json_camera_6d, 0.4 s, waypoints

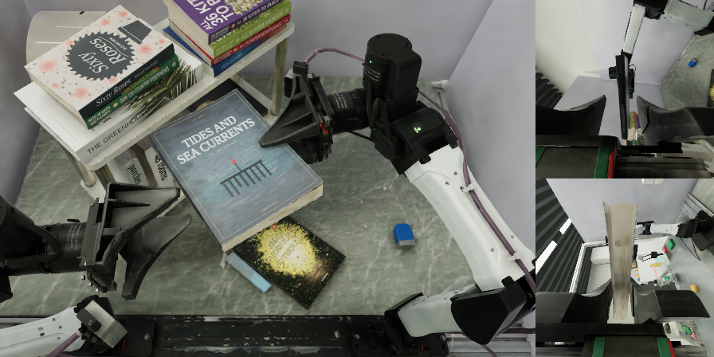R 2 -45 589, -97 20 -11, 4 61 79, 25. L -114 43 531, 100 -7 -1, 5 56 83, 58. Camera 957, 4 -51 -86
{"right": {"position": [0.002, -0.045, 0.589], "rotation": [-0.224, -0.770, 0.598, 0.036, 0.607, 0.794], "gripper": 0.025}, "left": {"position": [-0.114, 0.043, 0.531], "rotation": [0.056, 0.826, -0.561, 0.052, 0.558, 0.828], "gripper": 0.058}}

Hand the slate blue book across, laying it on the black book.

{"right": {"position": [0.002, -0.050, 0.581], "rotation": [-0.196, -0.805, 0.561, 0.006, 0.571, 0.821], "gripper": 0.014}, "left": {"position": [-0.115, 0.042, 0.528], "rotation": [0.056, 0.824, -0.564, 0.061, 0.561, 0.826], "gripper": 0.059}}
